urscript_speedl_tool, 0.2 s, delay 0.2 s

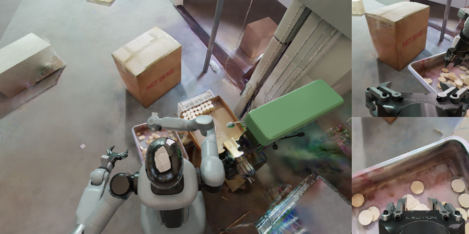R -171 1432 617, -4 98 20, 100 5 -3, 46. L -388 1260 424, 16 58 80, 98 0 -19, 101. Camera 2044, -1 89 46, 100 1 0

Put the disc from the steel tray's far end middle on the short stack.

speedl(in_tool([0.038, 0.005, 0.069, 0.00, 0.00, 0.00]), a=5) # right
rq_move(137) # right
speedl(in_tool([0.000, 0.000, 0.000, 0.00, 0.00, 0.00]), a=5) # left
rq_move(0) # left
